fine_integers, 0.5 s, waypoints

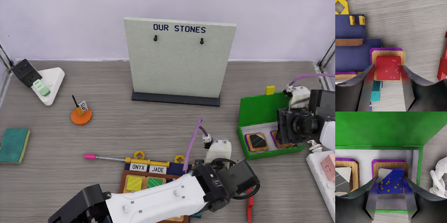R 436 -366 35, 57 11 -82, 18 -98 0, 40. L 259 -115 59, 56 -9 -83, -13 -99 2, 40. Camera -11 2 861, 54 -1 -84, -1 -100 1
43619,-36632,3504,-29280,-2663,-9282,3955,25906,-11547,5900,29401,-1762,9025,3974

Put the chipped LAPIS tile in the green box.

43452,-36684,3316,-29351,-2676,-9308,0,26020,-11159,4634,29731,-1823,8970,0
